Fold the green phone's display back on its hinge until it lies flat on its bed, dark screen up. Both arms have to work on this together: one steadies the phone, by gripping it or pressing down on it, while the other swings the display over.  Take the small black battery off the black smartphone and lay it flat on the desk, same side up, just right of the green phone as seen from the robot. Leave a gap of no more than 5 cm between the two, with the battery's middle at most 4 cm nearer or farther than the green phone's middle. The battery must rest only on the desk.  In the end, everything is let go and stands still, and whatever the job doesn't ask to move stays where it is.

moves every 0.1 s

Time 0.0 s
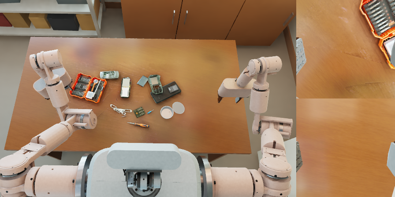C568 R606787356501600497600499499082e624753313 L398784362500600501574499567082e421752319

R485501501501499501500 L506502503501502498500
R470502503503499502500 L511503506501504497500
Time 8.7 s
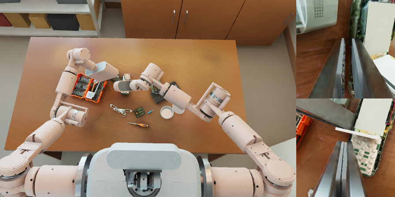C568 R470798382466586538594528521000e563733323 L465813394558581498581442498006e409747326

R504507494499502497500
R503507493499502497500
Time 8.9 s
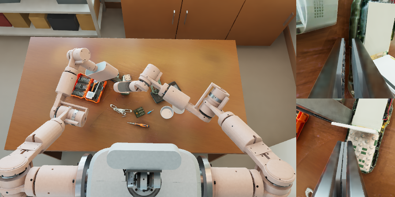C568 R471799381468587538595526520000e562733322 L465813394558581498581442498006e409747326

R502504496
hold
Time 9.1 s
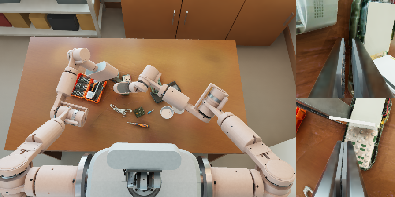C568 R471800380469587538595525519000e562733322 L465813394558581498581442498006e409747326

hold
hold
L500500498
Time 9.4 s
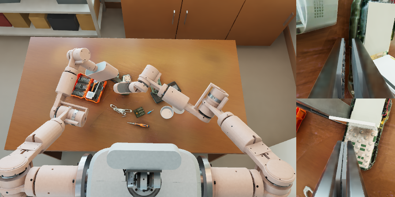C568 R471800380469587538595525519000e562733322 L465813393558581498581442498006e409747325

L500500497
L500501496
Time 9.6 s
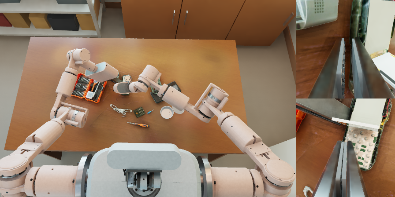C568 R471800380469587538595525519000e562733322 L464813393558581498581442497006e409748325

L500501496
L499502497
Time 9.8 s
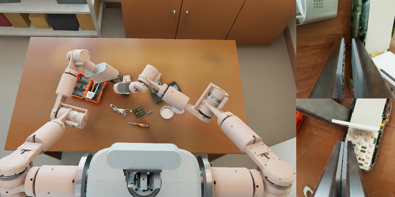C568 R471800380469587538595525519000e562733322 L464813392558581498581442497006e409749324

L499502497e491505497
L500501497e490504498
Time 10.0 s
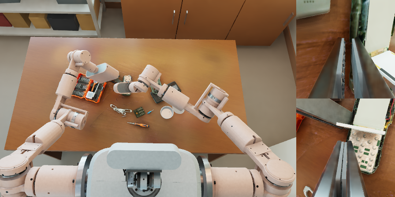C568 R471800380469587538595525519000e562733322 L466813391559581498581441497006e408749324

L499501497
L499500498
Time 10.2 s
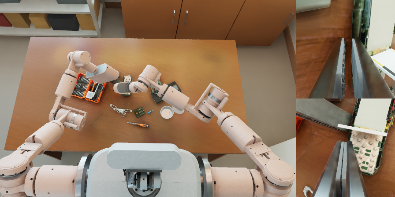C568 R471800380469587538595525519000e562733322 L466814390558581497581441497006e408750323

L500500498
L500501498
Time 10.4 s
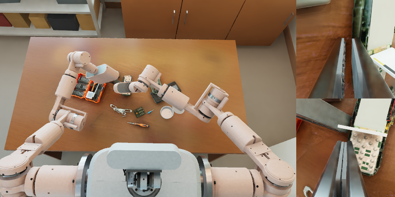C568 R471800380469587538595525519000e562733322 L466814390558581497581441497006e407750323

L500501498
L500500498e493503498
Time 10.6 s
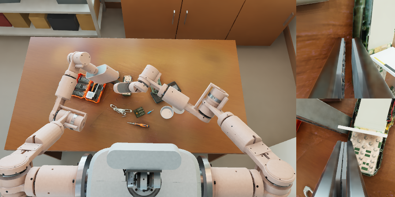C568 R471800380469587538595525519000e562733322 L466814390558581498581441497006e407751323

Le491503498
L499501498
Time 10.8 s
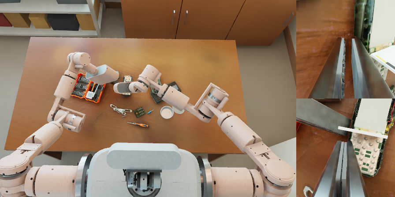C568 R471800380469587538595525519000e562733322 L465814389558581497581442497006e405751323

L499501498
L500500498
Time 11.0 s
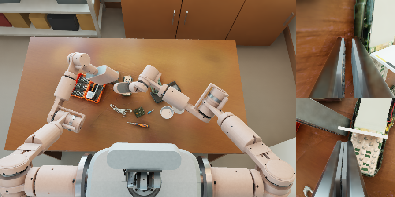C568 R471800380469587538595525519000e562733322 L465814389558581498581442496006e405752322

L500500498
L500500498
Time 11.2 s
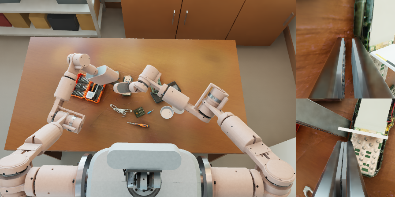C568 R471800380469587538595525519000e562733322 L465814388559581498581441496006e405752322

hold
hold
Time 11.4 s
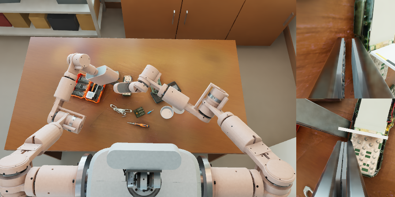C568 R471800380469587538595525519000e562733322 L465814388558581498581441496005e405752322

L500500500
hold
hold
L500501500
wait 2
L499493504
L497485508
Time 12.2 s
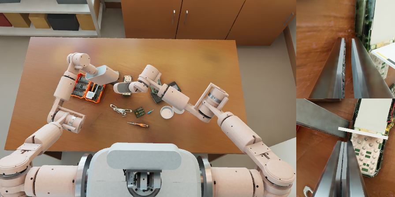C568 R471800380469587538595525519000e562733322 L465813389558581497581442497005e405751323

L498485513
L500489516
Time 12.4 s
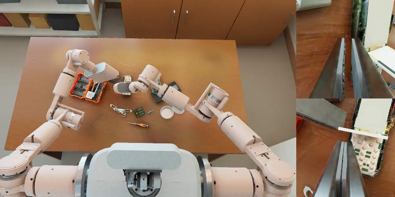C568 R471800380469587538595525519000e562733322 L464811391557582497582442497005e405748325

L504497512
L508504507
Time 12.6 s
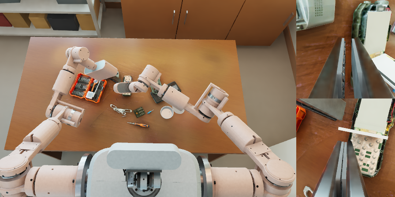C568 R471800380469587538595525519000e562733322 L464811394557582497582443498005e405745327

L508505503
L506503502
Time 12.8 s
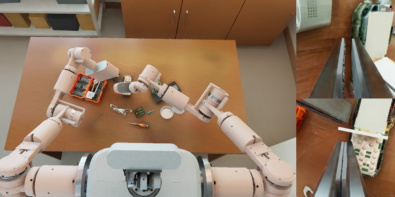C568 R471800380469587538595525519000e562733322 L466812394558582497582442498005e406745327

L503501502e496500500
Le495501500
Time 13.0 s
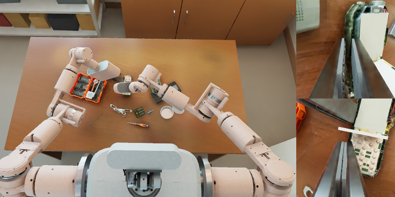C568 R471800380469587538595525519000e562733322 L467812394558581497581442497005e406744328

hold
hold
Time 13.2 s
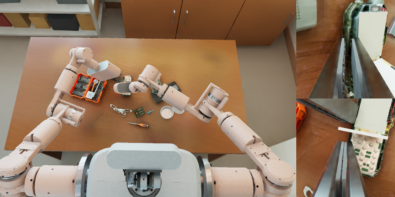C568 R471800380469587538595525519000e562733322 L468812394558581497581442496005e406744328

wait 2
L499500500
L498501500
hold
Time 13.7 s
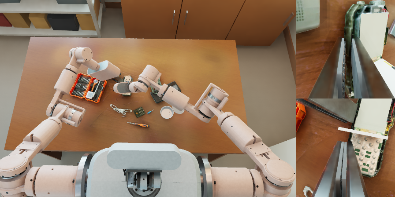C568 R471800380469587538595525519000e562733322 L467812394558582497581442497005e406744328

L500502501
L500504501
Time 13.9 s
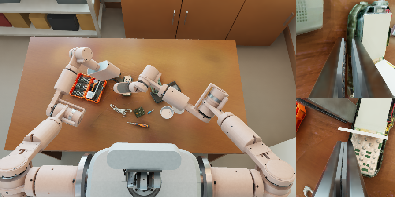C568 R471800380469587538595525519000e562733322 L467813394558582497582442497005e406744328

L500504500
L500504500e495502499
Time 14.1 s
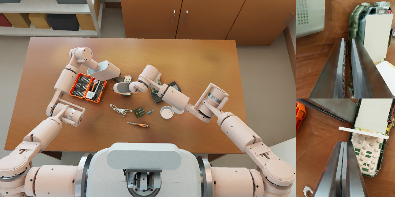C568 R471800380469587538595525519000e562733322 L467813394558581497581442497005e406744328

L500502500e494501499
L498501500
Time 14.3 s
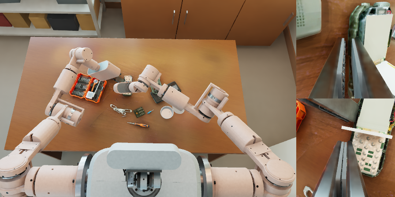C568 R471800380469587538595525519000e562733322 L467813394558581497581442497005e405744328

hold
L500501500
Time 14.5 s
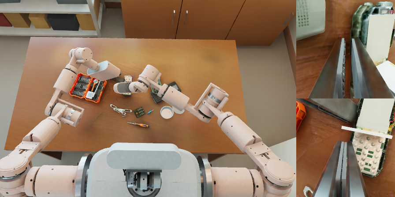C568 R471800380469587538595525519000e562733322 L467813394558581497581442497005e405744328

L500502500
hold
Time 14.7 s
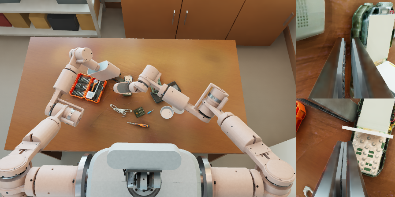C568 R471800380469587538595525519000e562733322 L467813395558581497581442497005e405744328

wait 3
L497493500501499500500
L495485501
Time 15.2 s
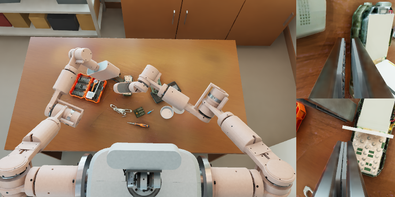C568 R471800380469587538595525519000e562733322 L466812394558581498581442497005e404745328

L499492501
L504500501
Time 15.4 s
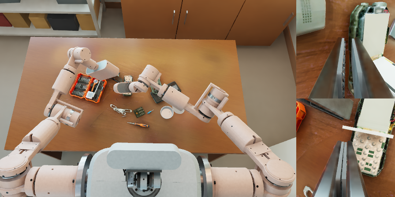C568 R471800380469587538595525519000e562733322 L466811395558581498581442497005e404745328

L505503501
L505504501
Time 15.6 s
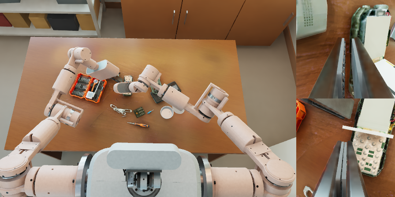C568 R471800380469587538595525519000e562733322 L466812395558582498581442498005e404744328

L503503500
hold
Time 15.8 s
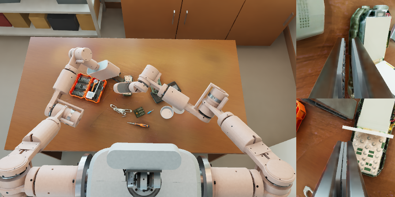C568 R471800380469587538595525519000e562733322 L467812395558582498581442498005e404744328

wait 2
L502498500
L503497500
L503498500
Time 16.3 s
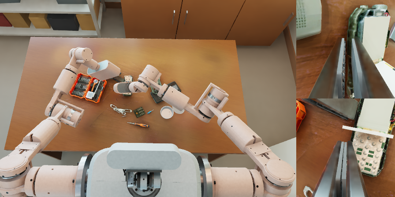C568 R471800380469587538595525519000e562733322 L467812395558582498582442498005e405744328

L503499500
L503500500
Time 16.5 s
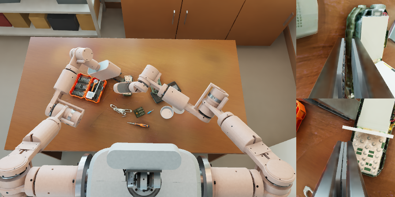C568 R471800380469587538595525519000e562733322 L468812395558582498582442498005e405744328

L502500500
hold
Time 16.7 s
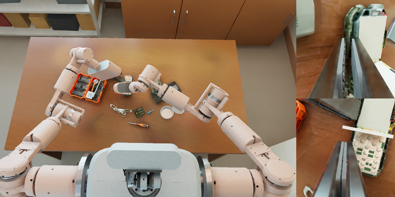C568 R471800380469587538595525519000e562733322 L468812395558582498581442497005e405744328

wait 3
L501501500
L501503500
L501504500
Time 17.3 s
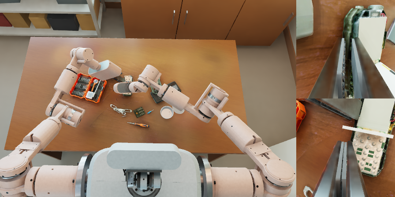C568 R471800380469587538595525519000e562733322 L469812395558581498581442498005e405744328

L500504500
L499503500
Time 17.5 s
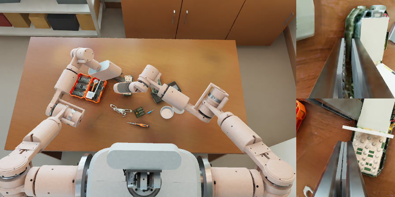C568 R471800380469587538595525519000e562733322 L469813395558581498581442498005e406744328

L499503500
L499503499
